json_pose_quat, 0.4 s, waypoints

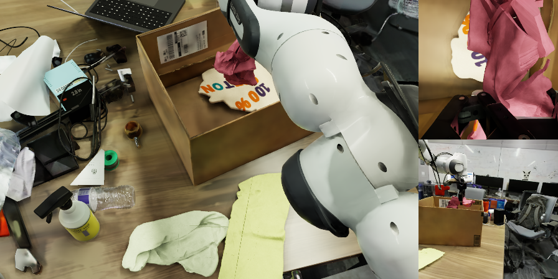R 782 72 261, 19 1 -98, 96 22 18, 58. Camera 93 372 996, 50 -11 -86, -23 -97 0
{"arm": {"position": [0.782, 0.072, 0.261], "rotation": [0.069, 0.620, 0.779, 0.063], "gripper": 0.058}}

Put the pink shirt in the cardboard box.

{"arm": {"position": [0.802, 0.067, 0.144], "rotation": [0.052, 0.621, 0.780, 0.062], "gripper": 0.019}}
